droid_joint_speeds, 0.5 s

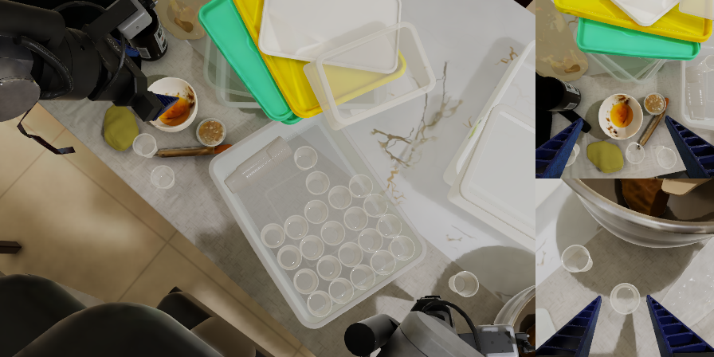R joints -51 -67 74 -138 -33 101 46, 280 -300 66, 35 -42 -84, -77 -64 0, 59. L joints -3 38 25 -138 53 101 86, 345 312 178, 55 -16 -82, -27 -96 1, 103. Camera 186 -15 821, 19 13 -97, 57 -82 0

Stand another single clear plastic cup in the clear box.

[0.04, 0.05, 0.06, 0.09, 0.09, -0.06, 0.00, 0.42, 0.00, 0.00, 0.00, 0.00, 0.00, 0.00, 0.00, 0.00]
